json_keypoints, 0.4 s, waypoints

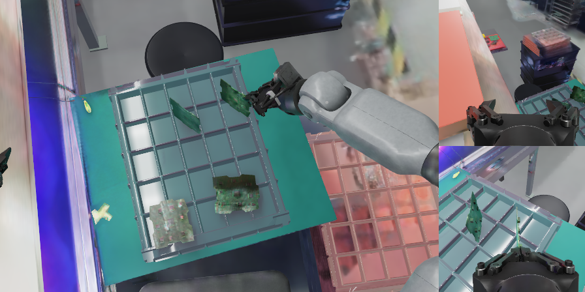R 643 -124 142, 42 43 -80, 72 -69 0, 4. L 414 333 532, 78 -22 -59, -27 -96 0, 89. Camera 124 -6 1216, 35 -3 -94, -10 -100 0
{"right": {"points": [592.7, -175.3, 238.4, 634.2, -115.4, 142.4, 651.3, -131.8, 142.5]}, "left": {"points": [321.0, 359.4, 602.7, 399.2, 280.6, 531.5, 429.0, 385.9, 531.8]}}

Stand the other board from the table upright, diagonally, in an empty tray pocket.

{"right": {"points": [593.5, -175.6, 229.6, 636.6, -117.0, 133.6, 651.2, -131.1, 133.7]}}
